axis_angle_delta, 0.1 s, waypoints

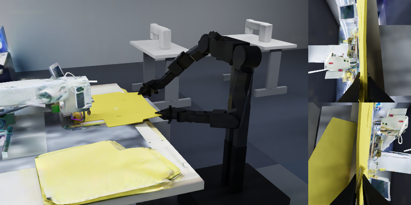R 497 -538 18, 85 49 -21, 18 11 98, 9. L 503 -147 16, 81 -59 -5, -4 3 -100, 8. Base. Camera 1184 1704 811, -32 -88 -34, -94 34 0

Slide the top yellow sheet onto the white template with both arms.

right position: 0.1 0.1 0.0; rotation: 0.42 -0.23 -0.88 0.2; gripper: 0.0
left position: 0.0 0.1 -0.1; rotation: -0.94 -0.32 -0.16 0.1; gripper: 0.0
